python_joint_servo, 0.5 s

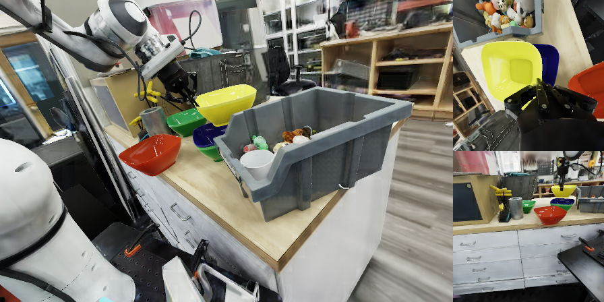R joints 2 -14 8 -141 -25 137 -16, 497 26 195, 25 -29 -92, -60 70 -38, 3. Camera -20 -419 357, 72 52 -46, 47 -85 -22
arm.servo_j([0.031, -0.241, 0.133, -2.461, -0.429, 2.388, -0.281])
arm.gripper.move(0.003)

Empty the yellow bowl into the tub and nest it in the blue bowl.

arm.servo_j([0.020, -0.134, 0.178, -2.582, -0.598, 2.570, -0.032])
arm.gripper.move(0.000)
